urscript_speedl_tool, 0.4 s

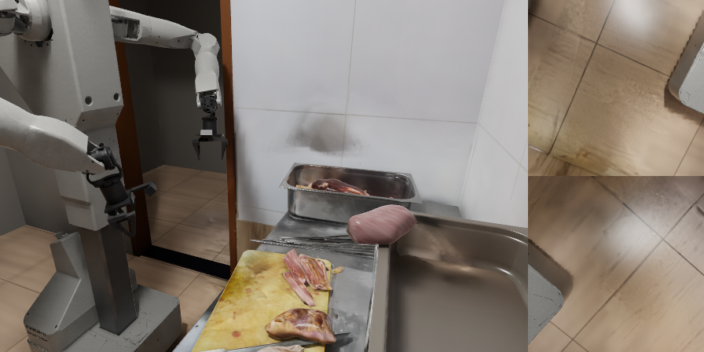R -380 457 832, 24 97 9, 33 1 -95, 89. L -213 377 1256, 1 96 -27, -100 0 -3, 89. Base. Head 7 63. Camera 640, 0 34 94, 100 0 0

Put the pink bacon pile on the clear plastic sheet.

speedl(in_tool([0.000, 0.000, 0.000, 0.00, 0.00, 0.00]), a=5) # right
rq_move(3) # right
speedl(in_tool([0.000, 0.000, 0.000, 0.00, 0.00, 0.00]), a=5) # left
rq_move(3) # left
set_base([0.047, -0.016, -0.017])
set_head([0.00, 0.00])
